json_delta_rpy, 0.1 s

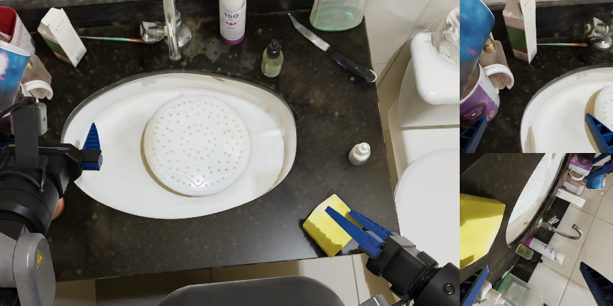R 261 -209 94, 73 61 -31, -6 50 86, 100. L 436 221 97, 80 -11 -59, -12 -99 3, 101. Camera 122 -19 990, 27 -3 -96, -9 -100 0

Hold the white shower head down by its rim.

{"right": {"position": {"x": -0.3, "y": -0.4, "z": 0.6}, "rotation": {"roll": 5.8, "pitch": 7.5, "yaw": -2.7}, "grip": 1.00}}
